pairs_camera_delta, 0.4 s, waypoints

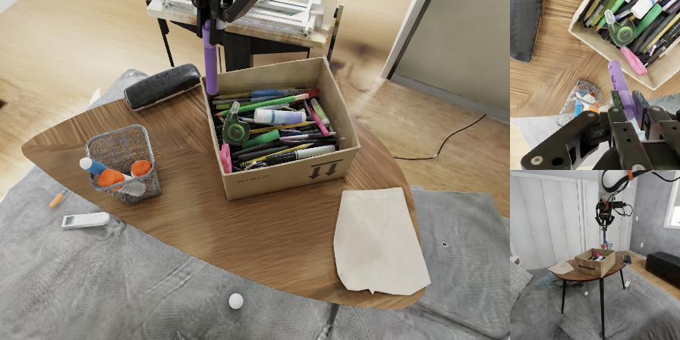R -55 -176 410, -16 58 80, 78 57 -25, 17. Camera 552, 0 -44 -90

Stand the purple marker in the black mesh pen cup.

position x=-118 y=+47 z=-1 rotation rx=-1.2 ry=-10.3 rz=-18.9 grip=-17
